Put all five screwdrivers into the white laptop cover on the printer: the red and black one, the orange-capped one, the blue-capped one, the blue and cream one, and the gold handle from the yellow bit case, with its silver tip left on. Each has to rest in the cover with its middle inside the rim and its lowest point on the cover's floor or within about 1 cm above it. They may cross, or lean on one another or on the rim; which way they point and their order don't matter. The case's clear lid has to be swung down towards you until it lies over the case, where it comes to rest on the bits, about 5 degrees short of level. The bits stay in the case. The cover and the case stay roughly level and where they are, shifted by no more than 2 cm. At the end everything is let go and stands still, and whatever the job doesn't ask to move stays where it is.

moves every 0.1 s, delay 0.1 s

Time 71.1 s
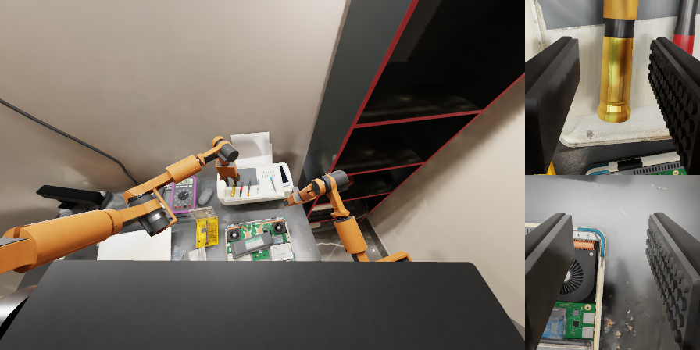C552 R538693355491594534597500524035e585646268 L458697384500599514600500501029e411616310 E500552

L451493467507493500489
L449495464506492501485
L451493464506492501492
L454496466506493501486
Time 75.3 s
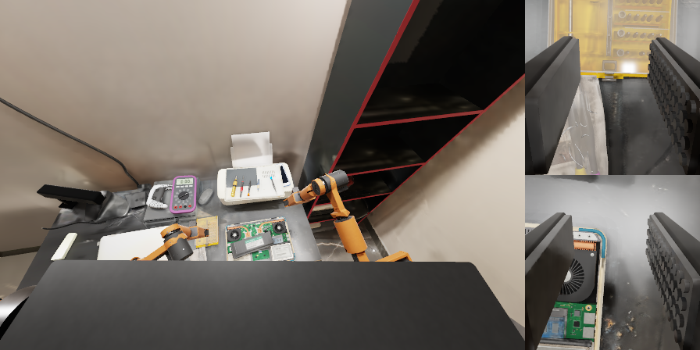C552 R538693355491593534597500524035e585646268 L433708321495595529598499519036e383649246 E500552

hold
hold
hold
hold
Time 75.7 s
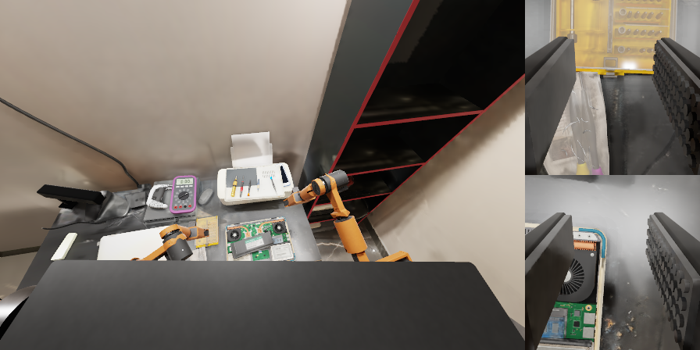C552 R538693355491593534597500524035e585646268 L433707321495595529598499519036e383649246 E500552

hold
hold
hold
hold
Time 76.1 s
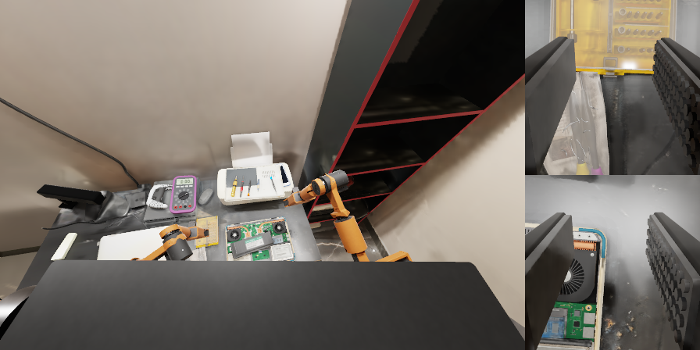C552 R538693355491593534597500524035e585646268 L433707321495595529598499519036e383649246 E500552

hold
hold
hold
hold
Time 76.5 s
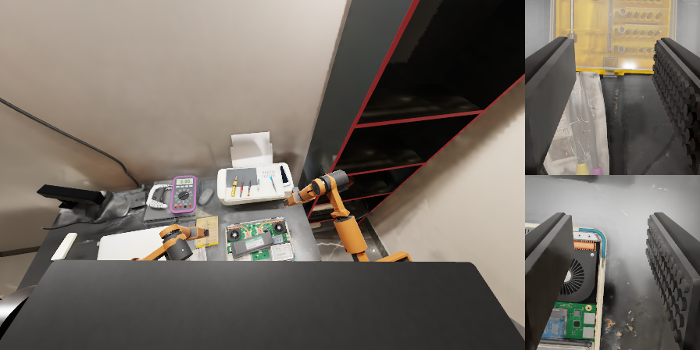C552 R538693355491593534597500524035e585646268 L433707321495595529598499519036e383649246 E500552

hold
hold
hold
hold
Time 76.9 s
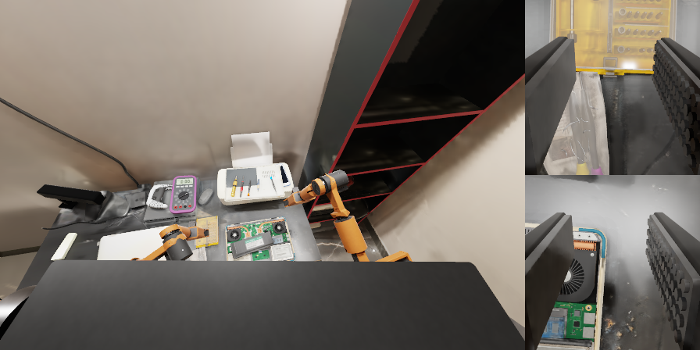C552 R538693355491593534597500524035e585646268 L433707321495595529598499519036e383649246 E500552

done
